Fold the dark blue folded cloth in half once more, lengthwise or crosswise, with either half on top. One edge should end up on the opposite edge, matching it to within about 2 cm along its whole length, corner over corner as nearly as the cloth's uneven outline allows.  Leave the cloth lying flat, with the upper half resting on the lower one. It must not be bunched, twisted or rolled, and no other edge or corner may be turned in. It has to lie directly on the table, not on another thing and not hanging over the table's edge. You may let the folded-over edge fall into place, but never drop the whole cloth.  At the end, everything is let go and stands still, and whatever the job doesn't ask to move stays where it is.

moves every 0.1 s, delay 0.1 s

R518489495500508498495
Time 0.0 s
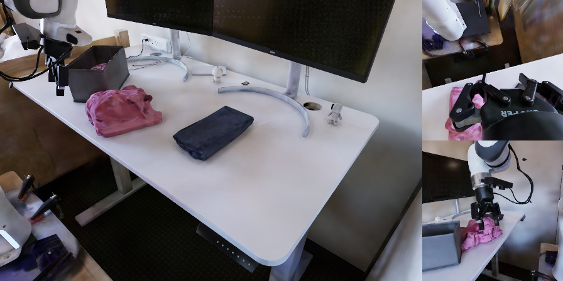C536 R377599454469595493441486579088e348500354

R537479490499516496495
R560471488499523495491
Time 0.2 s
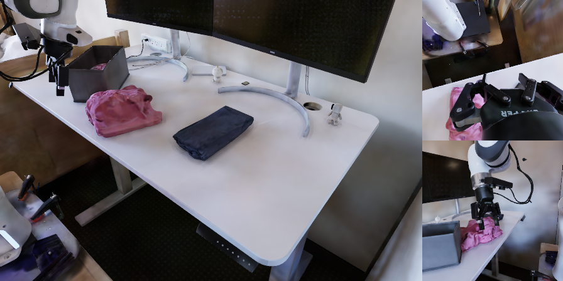C536 R378598453469595494443486581085e348500354

R575465486499527494495
R585466488498528494491
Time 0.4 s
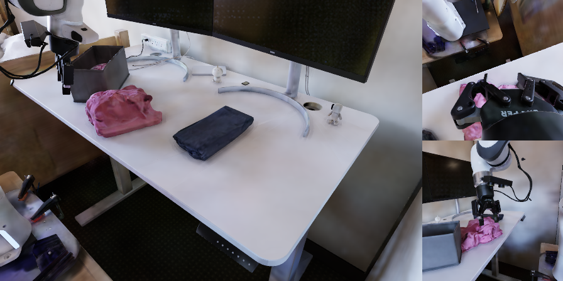C536 R387595452471596498452488587079e347500354

R590470490497528494495
R594477494496528494491
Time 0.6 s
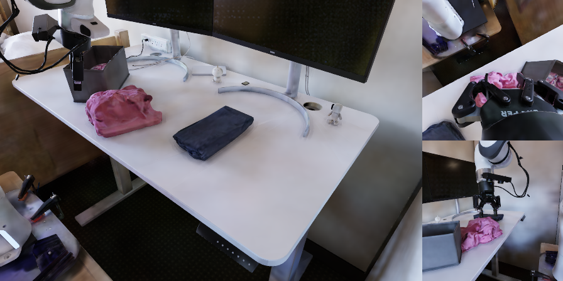C536 R400591450474597502464488593075e347500354

R596484498496527495500
R600491503496526496492
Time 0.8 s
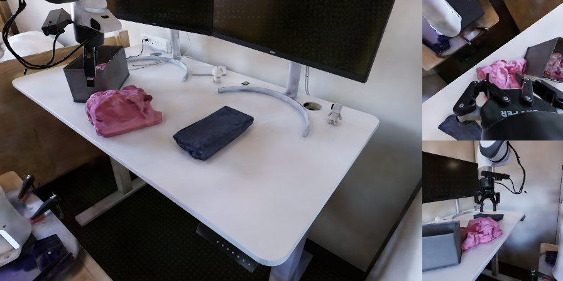C536 R413587448478597505477490597070e349500357

R603495508496525496495
R605500510496525496492
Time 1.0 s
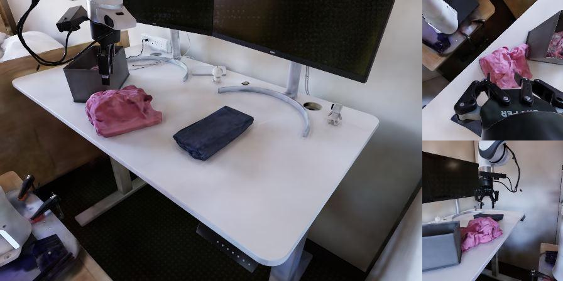C536 R426586448481598507489491599066e353499361

R607502512497524496495
R607506513497524496493
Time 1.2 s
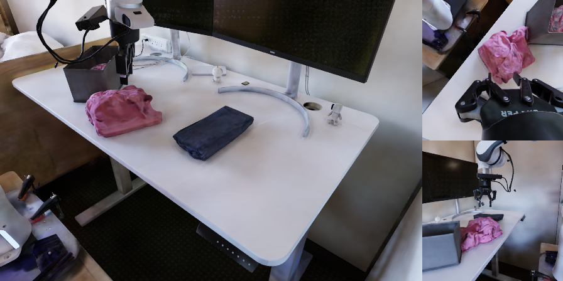C536 R440586448484598508501492600061e360499367

R608508513497524496500
R608511513497524495493
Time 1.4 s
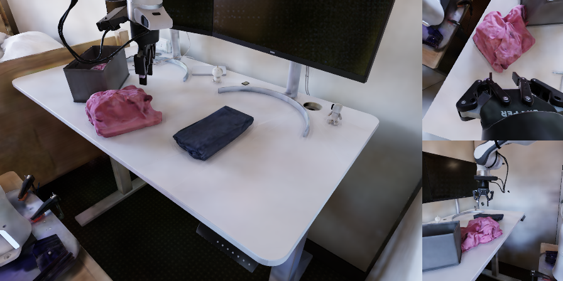C536 R455587450487599509512492599057e368500372

R608513514497525495495
R607516514497525495492
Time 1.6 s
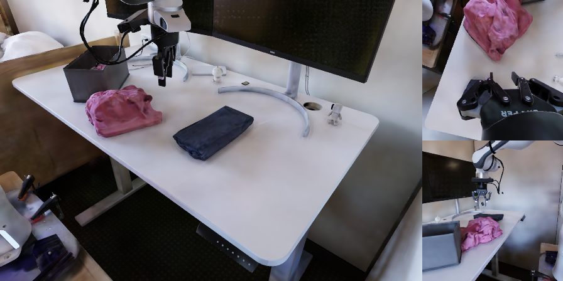C536 R469589451491599510523493597052e377502378

R607519514497526495495
R605523514497526495492
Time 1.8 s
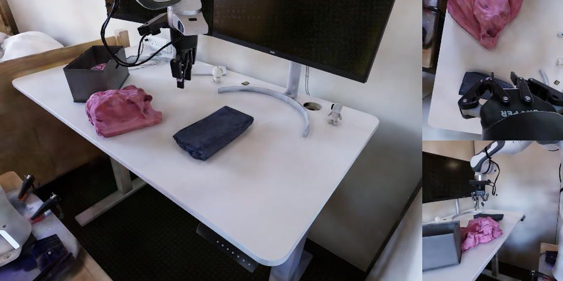C536 R483591452494599510535493593048e386505383

R602526514497526494495
R593528513497525494493
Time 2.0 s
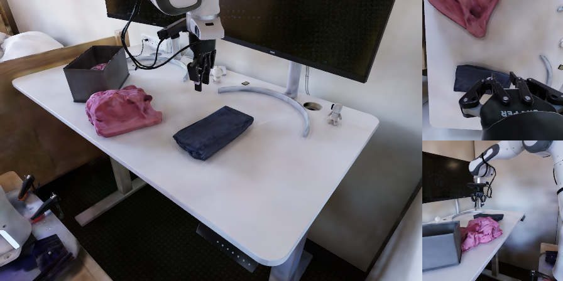C536 R497595453498599510546492588043e394510388

R585528512497524494500
R561519510498517496500
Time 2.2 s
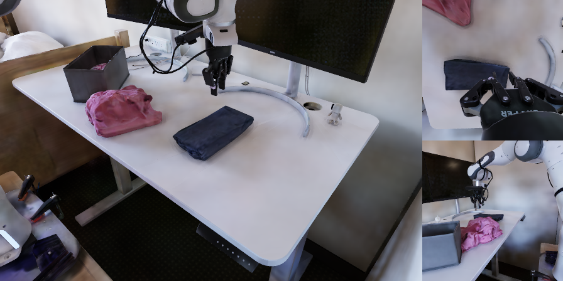C536 R509599455501600509556492582039e402516393

R540509507498510497500
R523500505499505498500
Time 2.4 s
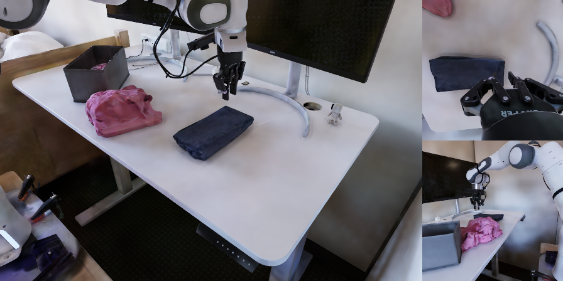C536 R517604456503600508563492577037e408522396

R513493502499503498500
R508492499499503499500
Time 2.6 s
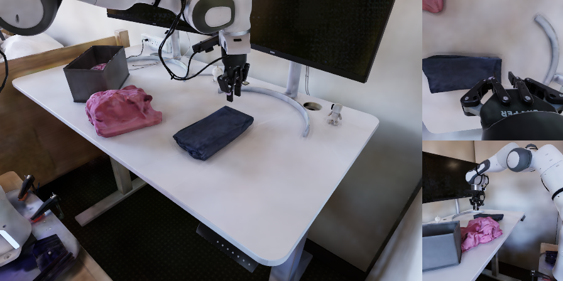C536 R519605457504600508564491576037e410524397

R506493498
R504496497
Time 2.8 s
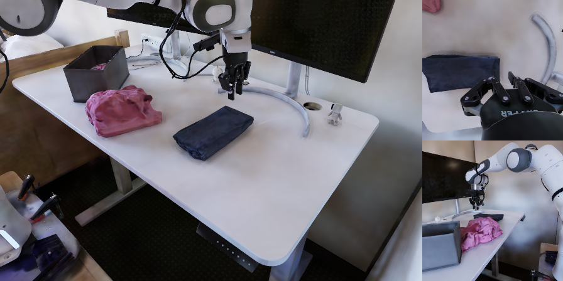C536 R520603457506600508565490576037e410525397

R502500498
R501502499
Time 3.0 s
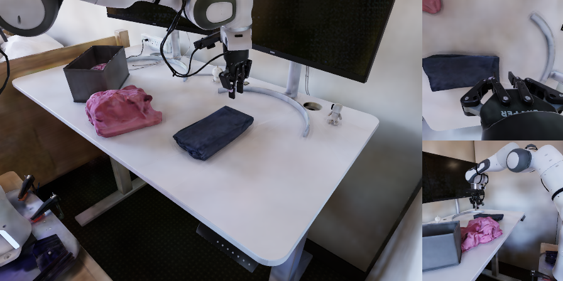C536 R521602457506600507565491575037e410525397

R501503499
hold
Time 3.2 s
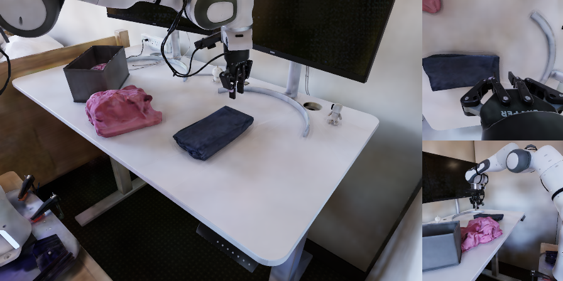C536 R521603457505600507566491575037e411525397

hold
hold
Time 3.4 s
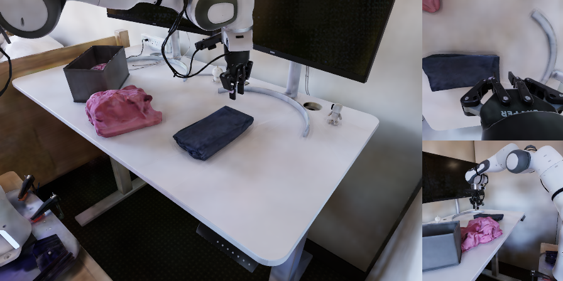C536 R522603457505600506566492575037e411526398

R499498500
R499499500
R498499500
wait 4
R501512497498499502500
R503524494496499503500
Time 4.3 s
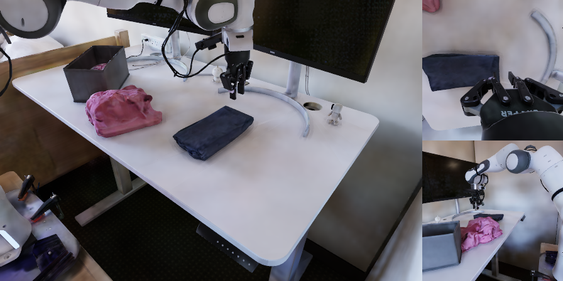C536 R522603457505600506566492575037e411526398

R505534494496499504500
R508539496496499503500
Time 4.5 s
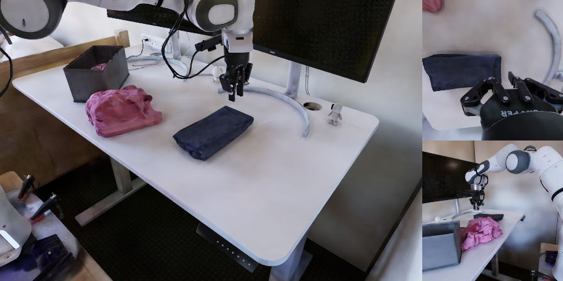C536 R521606456503600505566494575037e412527398

R508538498496499503500
R508535499496498502500
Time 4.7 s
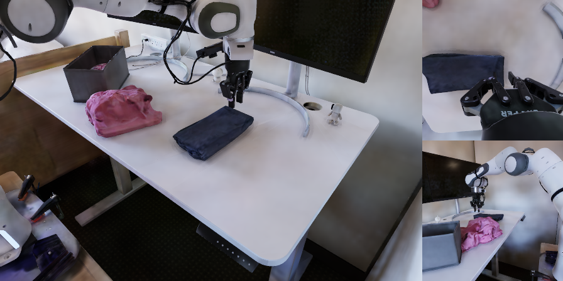C536 R521611455501600503566497575037e414529399

R508527501
R507520502
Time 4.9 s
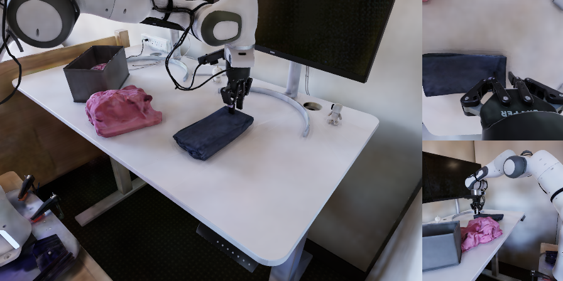C536 R521617454499600501566500575037e415531400

R507512502
R506508502
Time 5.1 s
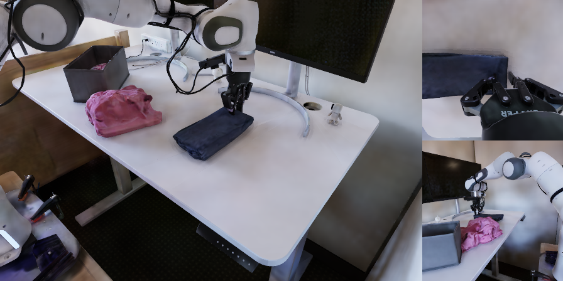C536 R521620454499600500566501575037e416533401

R506506502501499499462
R506506502501499499462
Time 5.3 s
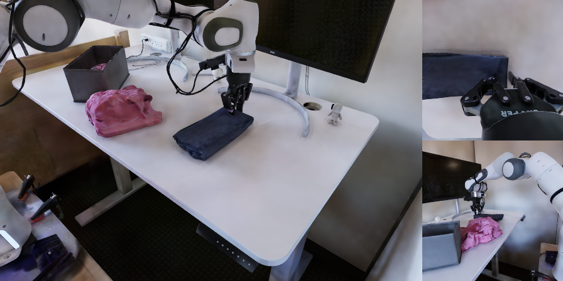C536 R521620454498600500566501575036e416533401

R506506502501499499465
R506507503501499499475
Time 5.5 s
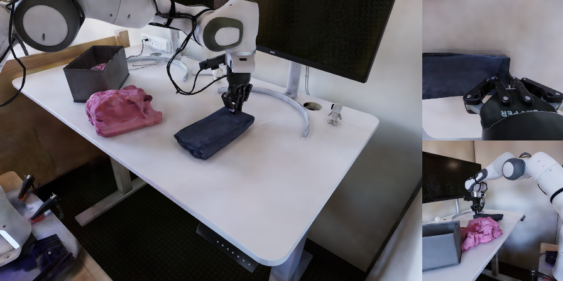C536 R522619454499600500566501575020e416533401

R504509501500499499484
R504509501500499499491
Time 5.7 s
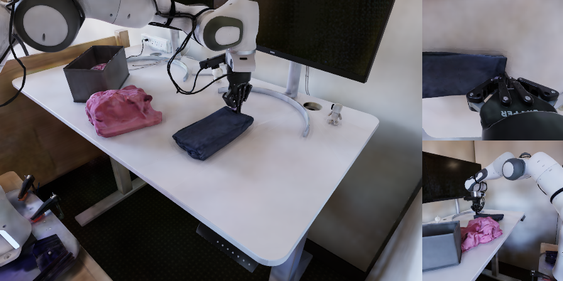C536 R522620454499600500566501575009e416533401

R504506501500499499491
R504505501500499499491
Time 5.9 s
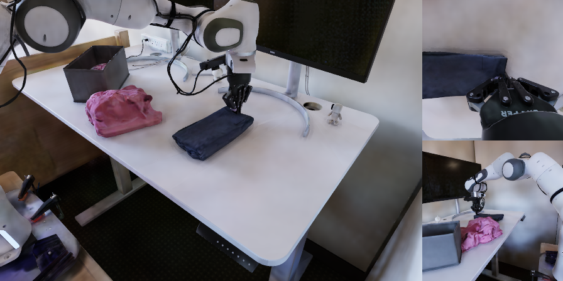C536 R522620454499600500566501575009e417534401

R503504501
R503504501
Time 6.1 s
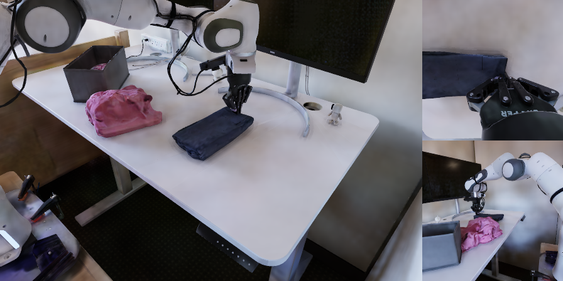C536 R522621454499600500565501576009e417534401

R503504501
R503504501
R503504501
R503504501
R503504501
R503504501
R502504501
R502504501
R502504501
R499489498502501498491
R495474494504502497491
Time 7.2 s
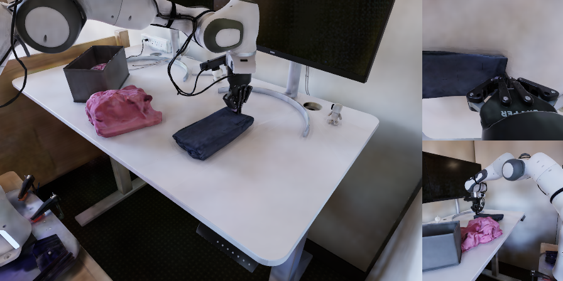C536 R522621454499600500565501576009e417534401

R486458485507502494491
R474444476510501493491
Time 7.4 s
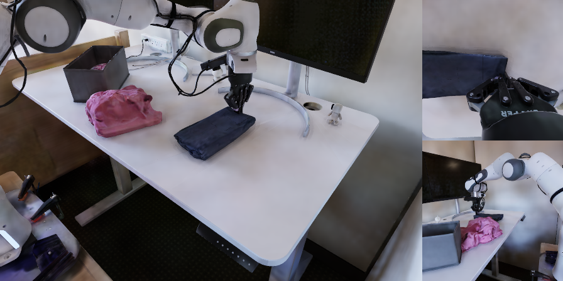C536 R524619454502600501566498575009e416533400

R459434466513501491491
R446430458514500491491
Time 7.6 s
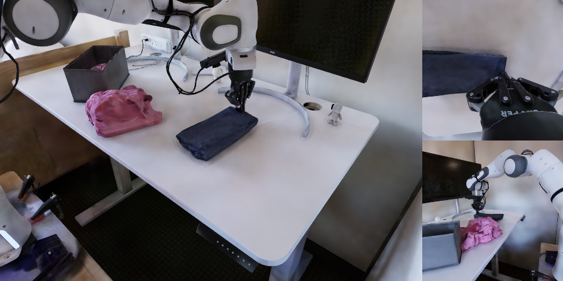C536 R525614452507600504566492575009e413528398

R436437451516500490491
R428446447516499490491
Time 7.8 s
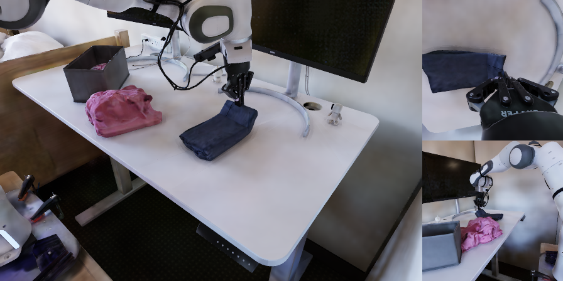C536 R522605447513599510565484574009e406519392

R423464444517499490491
R419478441516499489491
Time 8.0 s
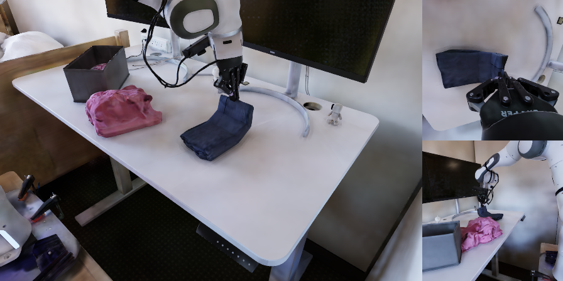C536 R517597440518597518564475573009e396510385

R419497441517499488491
R420510443517499488491
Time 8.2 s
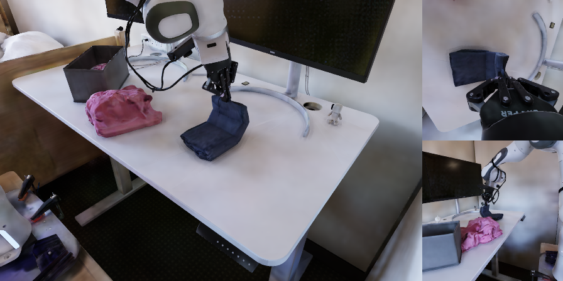C536 R510594433524594525562466570009e386504378

R425524448517499487491
R431533453516500487491
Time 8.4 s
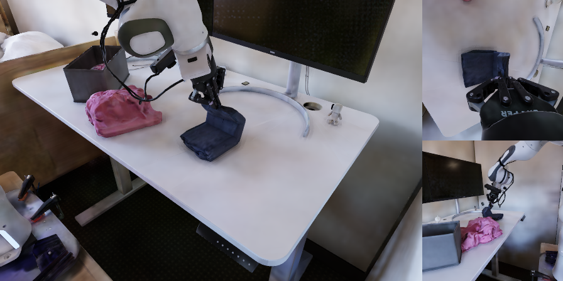C536 R502597424530590533559456567009e377501372

R441536464514500488491
R450537474513499489491
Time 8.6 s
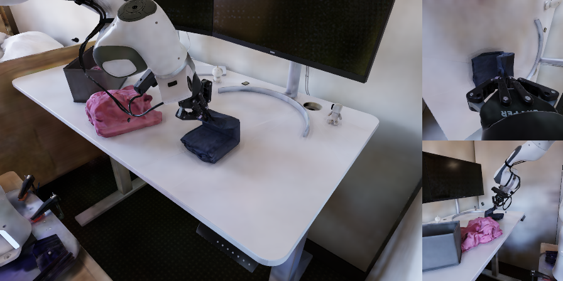C536 R496602417536585539556447563009e371499367

R459536484511498492491
R467534490509498493491
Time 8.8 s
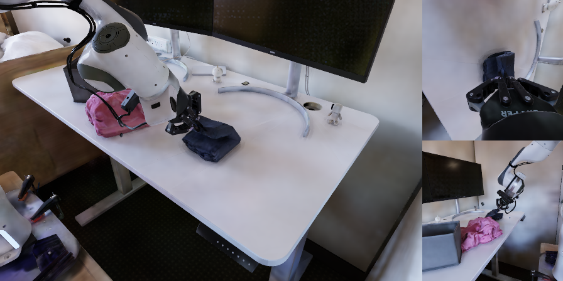C536 R490608412541580544554440559009e369499364

R477518498506498495491
R485506502504499497491
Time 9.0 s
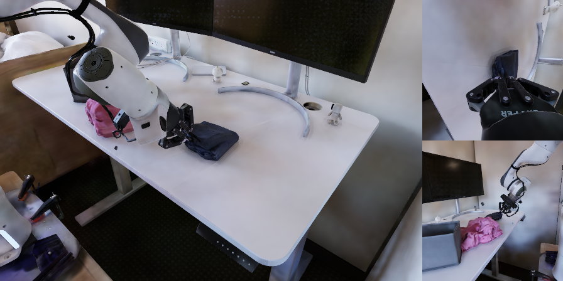C536 R487613410543577548551436557009e369499363

R489500505
R489499505
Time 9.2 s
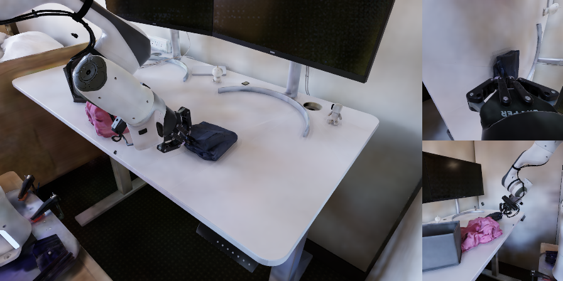C536 R486614409544575549550434556009e370499363

R489499505
R489499505
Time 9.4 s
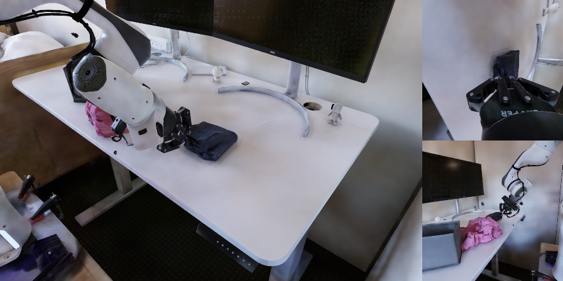C536 R486614409544575549550434556009e370499363

R490499505
R491498504
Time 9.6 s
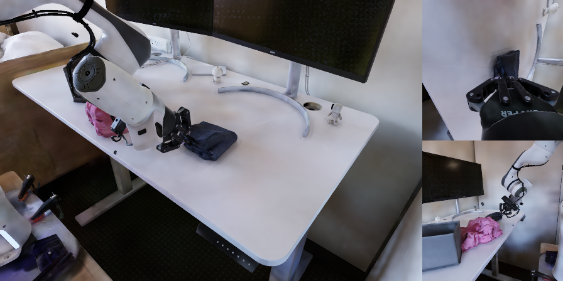C536 R486615410544575549550434556009e370499363

R492498502
R494498501
